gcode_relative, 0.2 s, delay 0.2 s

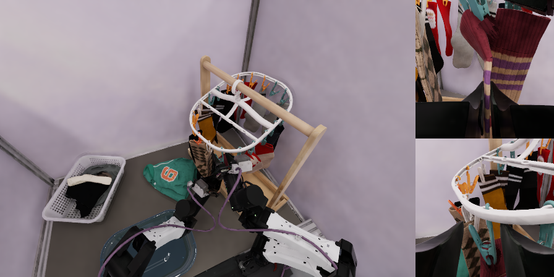R 301 -241 387, 94 -12 33, -9 -99 -11, 44. L 293 -248 266, 34 -79 51, -92 -40 1, 4. Camera -59 -41 916, 63 -26 -73, -38 -92 0

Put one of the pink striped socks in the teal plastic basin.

T1 G91 G1 X3.9 Y1.1 Z-4.6 A0.0 B0.0 C0.0 S44.7
T2 G91 G1 X0.0 Y0.0 Z0.0 A0.0 B0.0 C0.0 S0.0
